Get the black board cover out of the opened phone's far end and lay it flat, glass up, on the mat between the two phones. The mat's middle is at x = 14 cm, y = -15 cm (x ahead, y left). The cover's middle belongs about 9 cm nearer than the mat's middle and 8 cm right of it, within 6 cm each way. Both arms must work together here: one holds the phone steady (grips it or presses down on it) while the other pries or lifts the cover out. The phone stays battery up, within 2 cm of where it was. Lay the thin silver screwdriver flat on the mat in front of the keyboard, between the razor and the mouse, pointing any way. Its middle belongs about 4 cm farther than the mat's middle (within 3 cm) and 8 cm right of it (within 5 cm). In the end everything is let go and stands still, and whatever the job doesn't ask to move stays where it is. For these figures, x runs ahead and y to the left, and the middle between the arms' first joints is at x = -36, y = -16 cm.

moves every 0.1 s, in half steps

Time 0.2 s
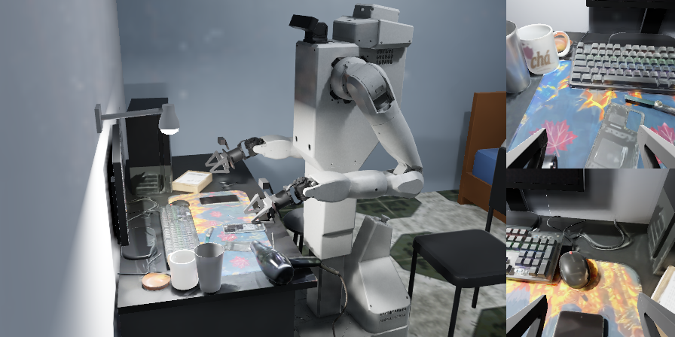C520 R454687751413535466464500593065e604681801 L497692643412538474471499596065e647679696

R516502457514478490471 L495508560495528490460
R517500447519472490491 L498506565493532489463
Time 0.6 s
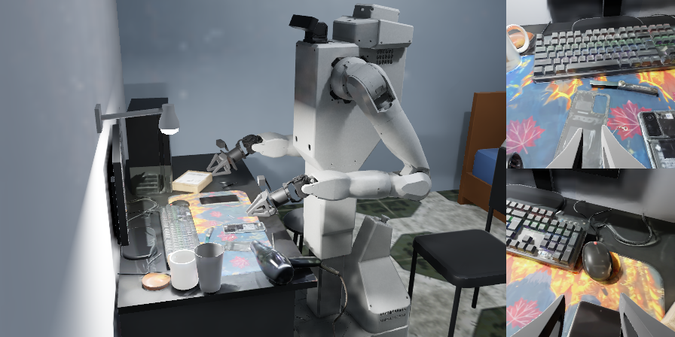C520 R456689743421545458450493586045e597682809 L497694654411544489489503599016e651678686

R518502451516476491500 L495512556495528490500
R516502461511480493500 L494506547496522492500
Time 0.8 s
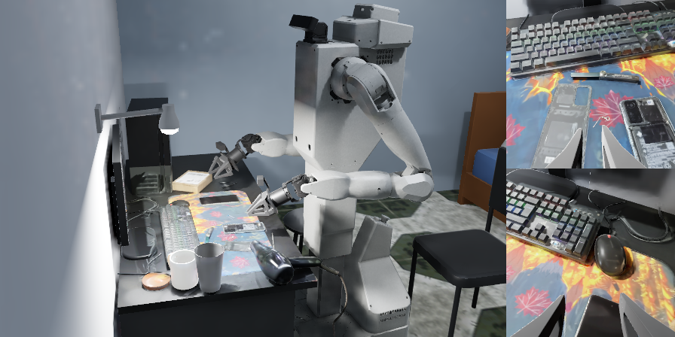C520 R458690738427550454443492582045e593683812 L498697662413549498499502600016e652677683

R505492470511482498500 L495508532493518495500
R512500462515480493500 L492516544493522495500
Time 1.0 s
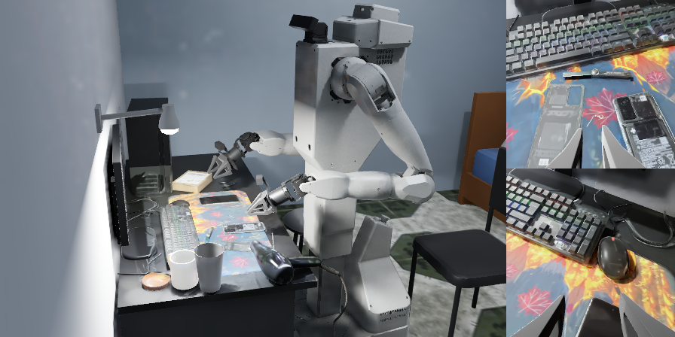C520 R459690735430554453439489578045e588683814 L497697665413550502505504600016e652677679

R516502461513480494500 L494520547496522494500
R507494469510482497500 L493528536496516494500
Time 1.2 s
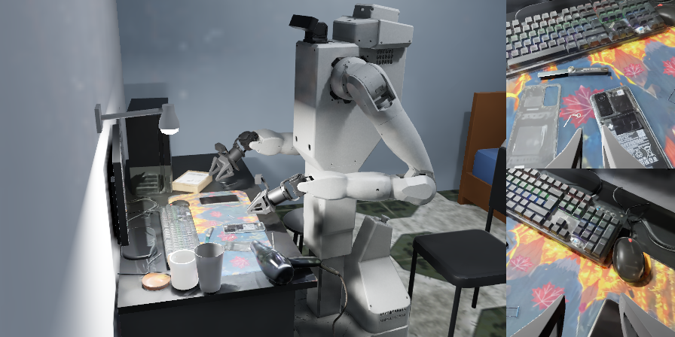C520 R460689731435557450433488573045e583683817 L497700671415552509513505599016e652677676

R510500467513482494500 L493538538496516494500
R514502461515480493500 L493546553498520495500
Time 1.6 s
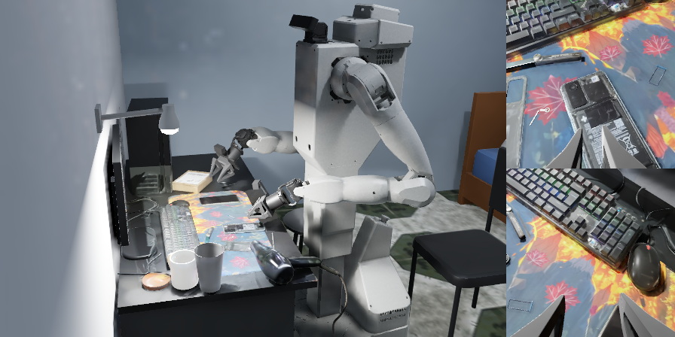C520 R461689725443563448425485564045e573684820 L497709679419556517524505597016e650678672

R514506461516480491500 L491538535495516496500
R516508461514480490500e547532353 L491530537499514497500
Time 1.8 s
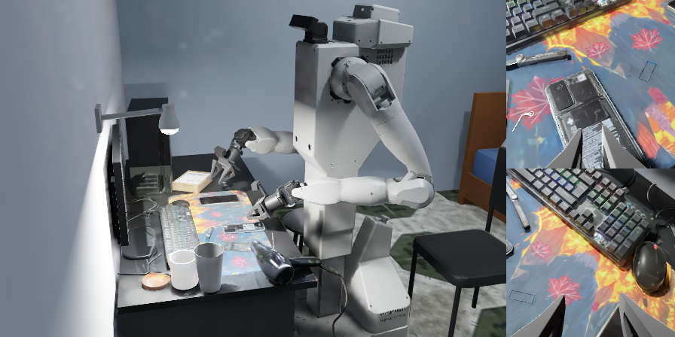C520 R462691724447567448421483559045e572685817 L497712684421558522530505595016e649678670

R519506447516478487500e546534323 L493512508
R530514430520470480500e515528335 L492498493
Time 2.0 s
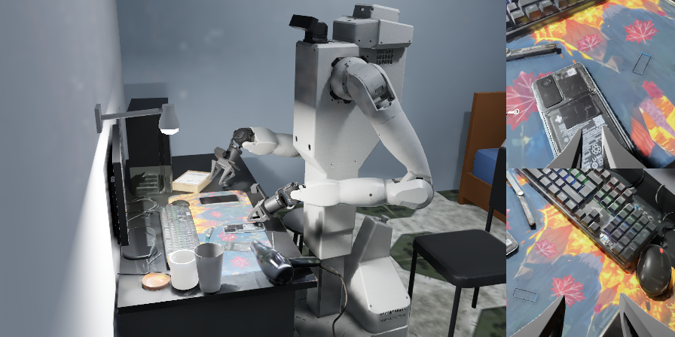C520 R464691721452570448417483554045e575687807 L497715685422559523531504595016e648678670

R531516422525466479500e479522365 L494492493
R527514420527462480500e450516397 L494494493
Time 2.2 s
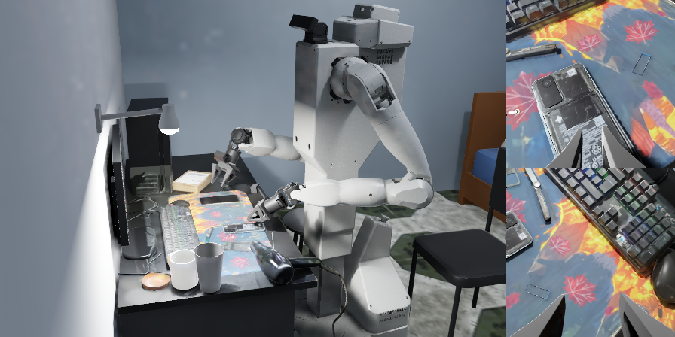C520 R466693717460576449412484545045e573689798 L497715685422559523531504595016e648678670

R527518414528460481500e428510423 L493494495
R529520408526460482500e418506445 L494494493
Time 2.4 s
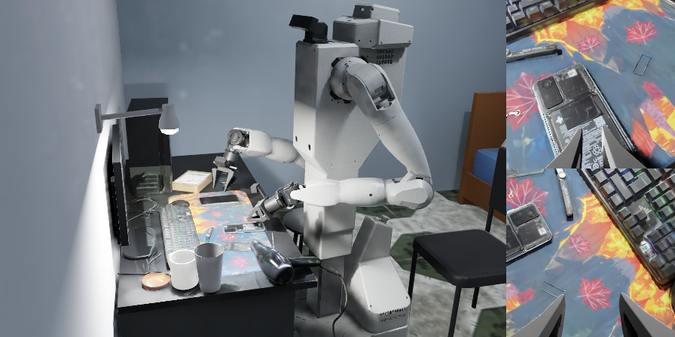C520 R469696709473584452406488532045e567690792 L497714685422559522531505595016e648678670

R520524416522466487500e424502457 L495496496
R513526430518472492500 L497496497
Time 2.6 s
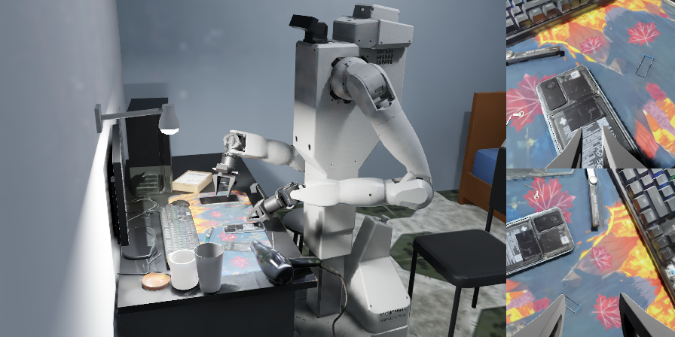C520 R471698700482588456402490520045e559690788 L497714684422558522531505595016e648678669

R508520454512482496500
R513526458513482494500e486498452
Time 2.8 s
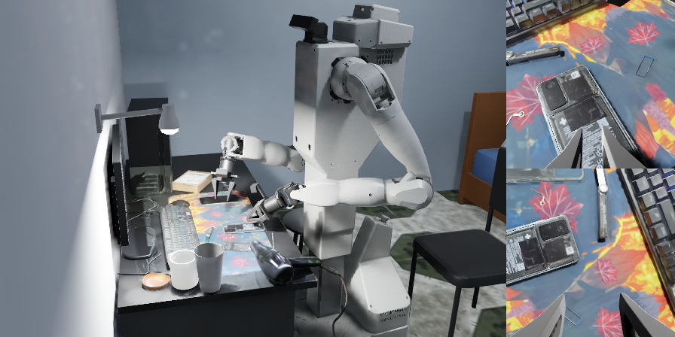C520 R471700696486590459401491513045e555689785 L497714684422558522531505595016e648678669

R520538452516476491500e491498437
R521530448510482491500
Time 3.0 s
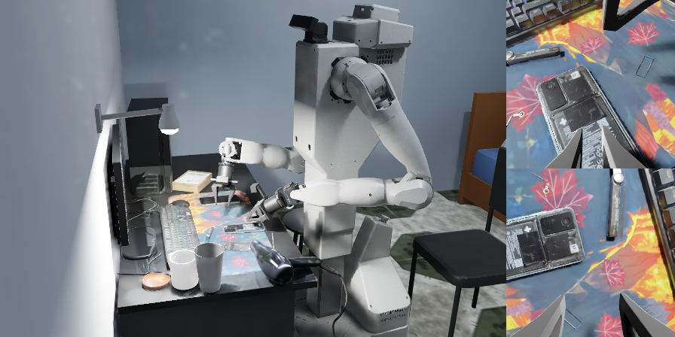C520 R473705693492593464400494506045e554689780 L497714684422558522531505595016e648678669

R524520445508482490500
R516520457511482493500
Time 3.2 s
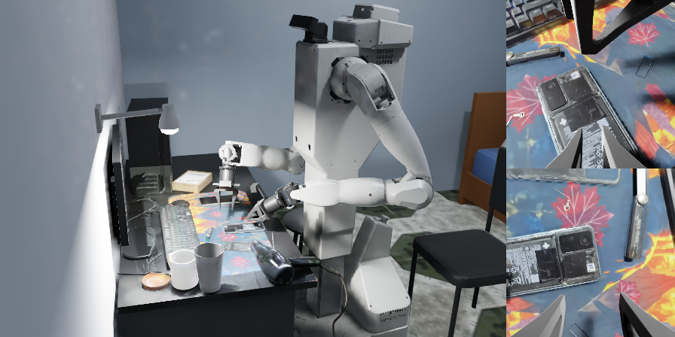C520 R476707688498594466400498500045e552689777 L497714684422558522531505595016e648678669

R507524462512482496500e489494454
R509518469508486496500e502496454
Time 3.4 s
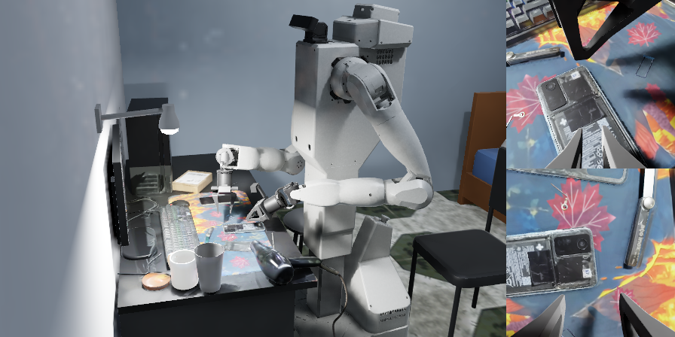C520 R474709686499596471400498495045e549688773 L497714684422558522531505595016e648678669

R517512464504490495500
R521512471504490495500
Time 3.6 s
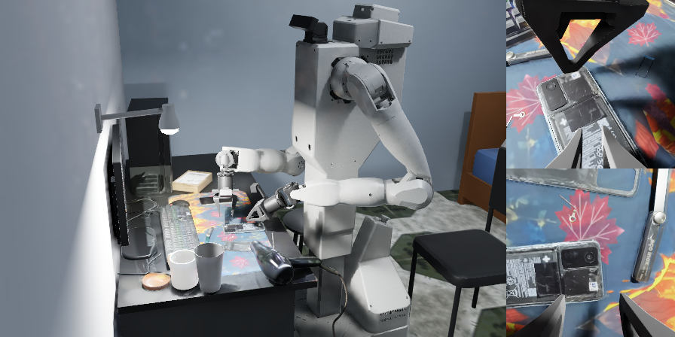C520 R477711682503596472400501492045e550688770 L497714684422558522531505595016e648678669

R513512481505490498500
R505506485505492498500
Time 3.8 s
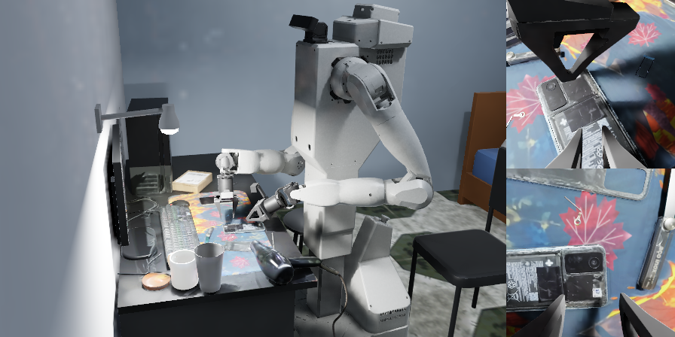C520 R477712682504596474400502490045e548687770 L497714684422558522531505595016e648678669

R505506485503492497500
R511506483503492499500
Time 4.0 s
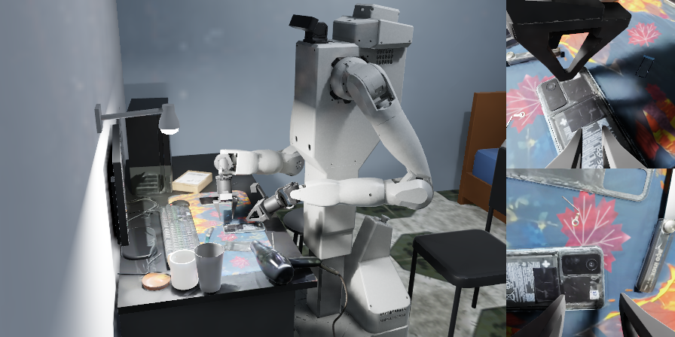C520 R476713681505597475401503489045e547687769 L497714684422558522531505595016e648678669

R512508483503492499500
R514506486503494497500
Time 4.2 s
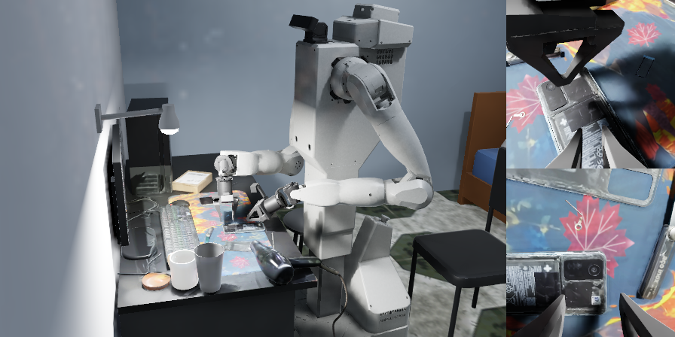C520 R477714680507597476401504487045e546687768 L497714684422558522531505595016e648678669

R510502491
R507500494
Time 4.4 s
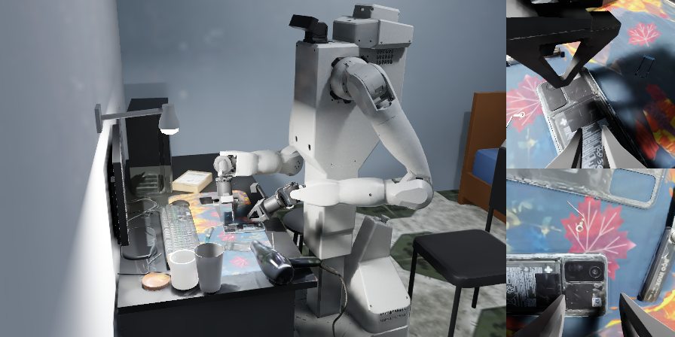C520 R477714679507597477401504486045e546687768 L497714684422558522531505595016e648678669

R507500494
R508502495
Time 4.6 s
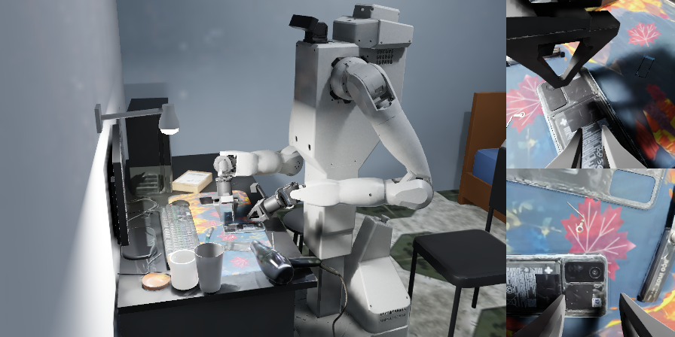C520 R477714679507597477401504486045e546687767 L497714684422558522531505595016e648678669

R508502495
R503500497
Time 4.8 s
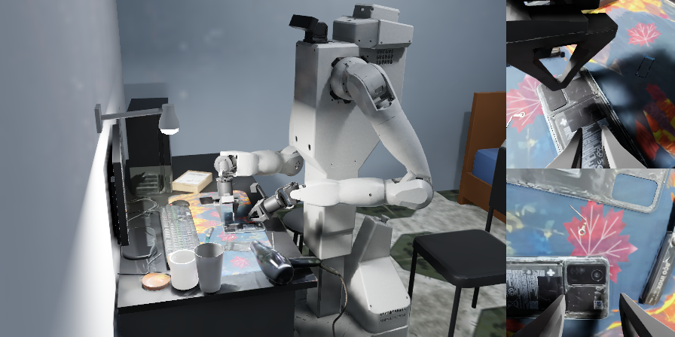C520 R478713678507597477401504486045e546687767 L497714684422558522531505595016e648678669

hold
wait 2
R507514492 L497518501
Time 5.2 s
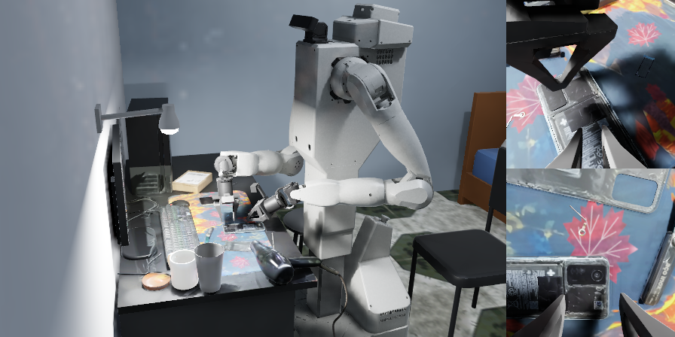C520 R478714678507597477401504486045e546687767 L496714684421558522531506595016e648678669

R512524485499498502500 L498534499
R513524481 L498540499501498498500
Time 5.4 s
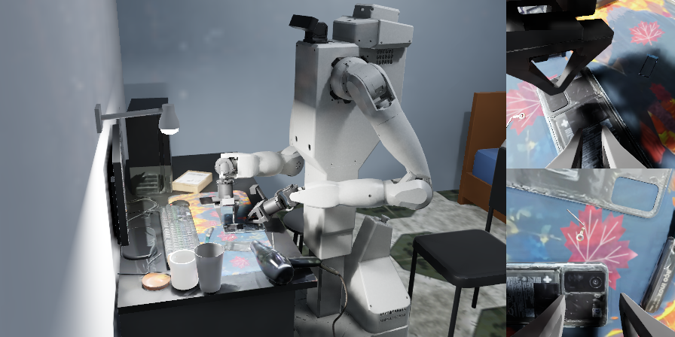C520 R478716677506597477401503485045e547687766 L496716684421558522531506595016e647678670

R516524487 L501532503
R509520493499498497500 L500520506
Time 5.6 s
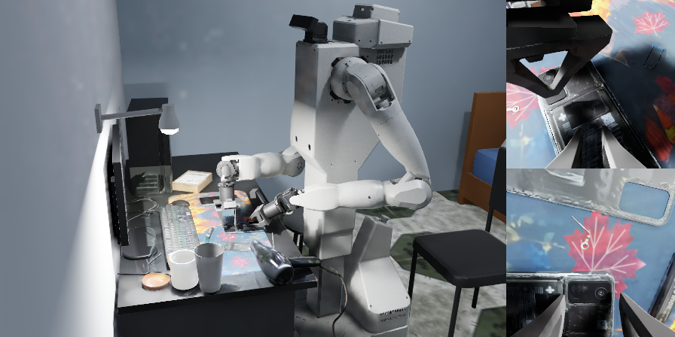C520 R480718676507597477401503485045e548687765 L496719684421558522530505595016e647679670

R506518496 L500516506
R503512497 L501510504
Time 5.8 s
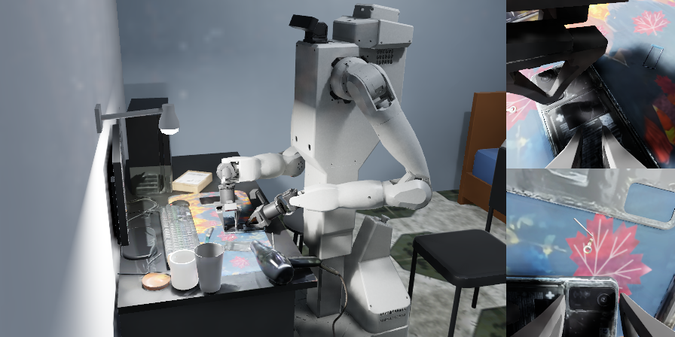C520 R480720675507597477401504484045e548687765 L496720684421558522530505595016e647679671

R501506498 L503512503
R501500498 L506512502
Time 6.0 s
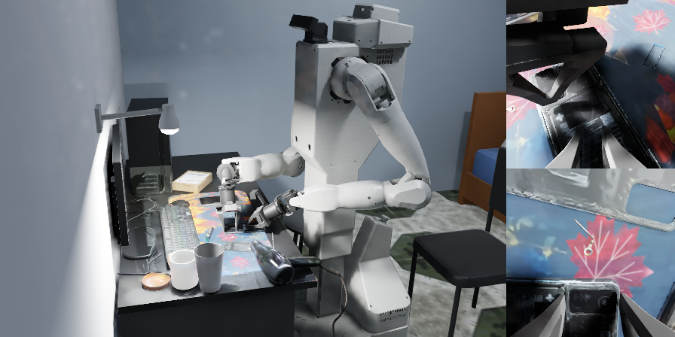C520 R480720675508597477401504484045e549687765 L496721684421558522530506595016e647679671

Re492500510 L509516503
Re490500509 L509518503
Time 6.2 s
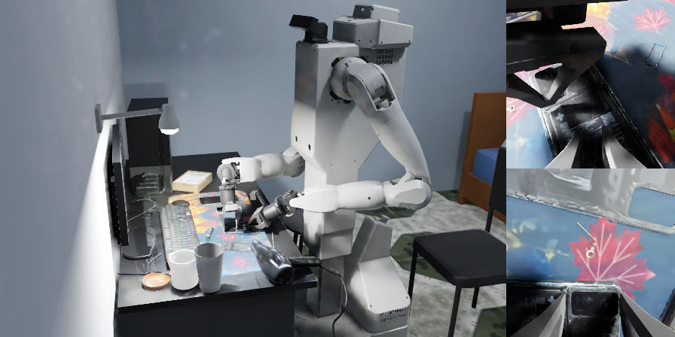C520 R481720674508597476402504483045e549687765 L496721684421557522530506595016e647679671

L508514503
R494500504 L508512503
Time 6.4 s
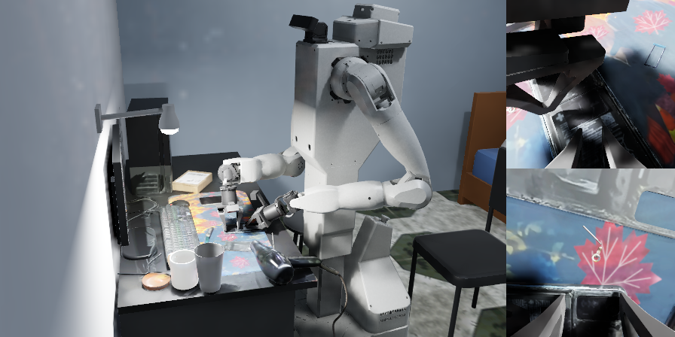C520 R482720674509597477402505483045e549687765 L496721684420556522530506595016e647679671

R495500502 L508512503
L508512503
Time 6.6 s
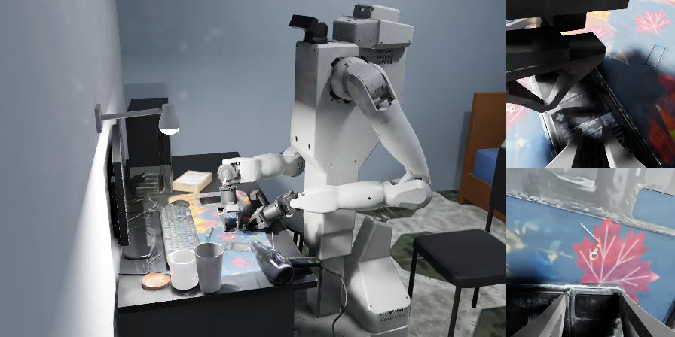C520 R481720674508597477402504483045e548687766 L496721684420556522530506595016e647679671

L508510503
L506510502
L506510502
L506508502
L506508502
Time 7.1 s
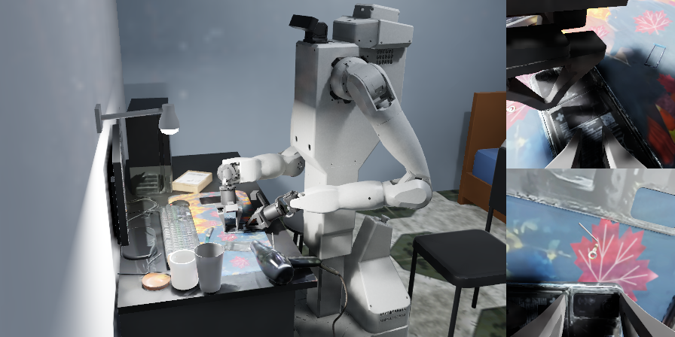C520 R481720674508597477401504483045e548687766 L496721684420556521530506595016e647679671

L504508501
L504508501
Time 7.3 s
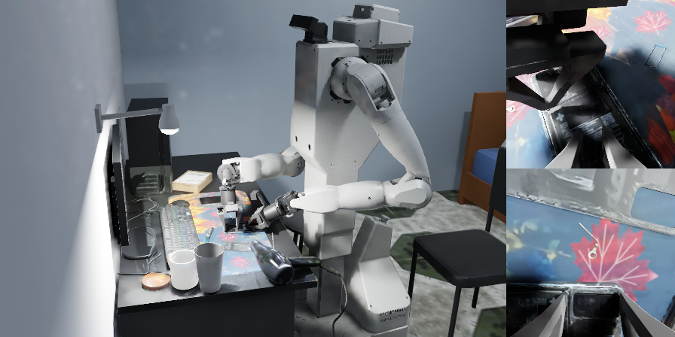C520 R481720674508597477401504483045e548687766 L496721684420556521529506595016e648679671

L504506499
L503506499
L503506499
L504508499
L504506499
L504506499
L504508499
R497504503 L504508499
R492506505 L504506501
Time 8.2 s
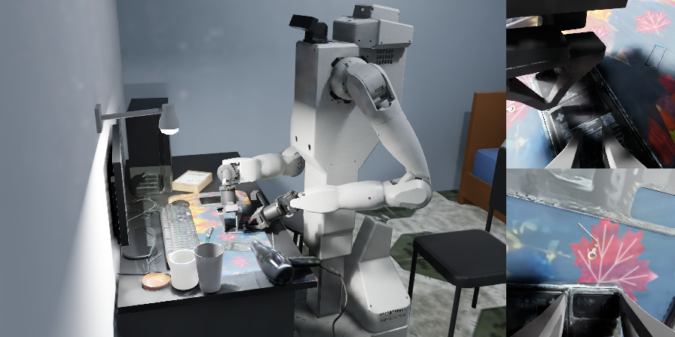C520 R481721674508597476401504483045e548687766 L496721684420556521529506595016e648679671

R494510504 L503506499
R495512502 L503506499
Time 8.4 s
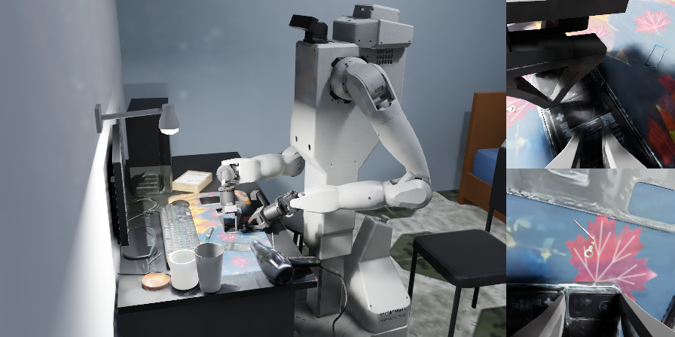C520 R480722675508597477401504484045e548687766 L496721684420556521529506595016e648679671

R499508502 L504506499
R502504501 L503506499
